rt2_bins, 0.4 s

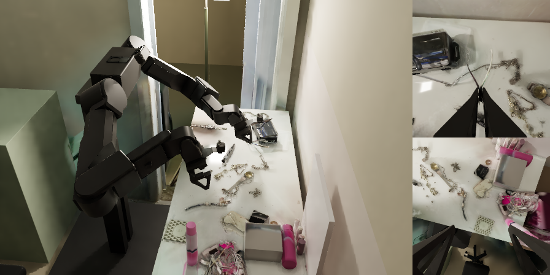R 358 -338 237, 32 9 -94, 25 -97 0, 99. L 523 118 78, 49 8 -87, 8 -100 -5, 8. Camera 455 -1309 1062, -8 82 -56, 100 9 0

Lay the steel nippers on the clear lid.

0 128 128 128 128 128 128 2 145 167 132 127 113 160 255
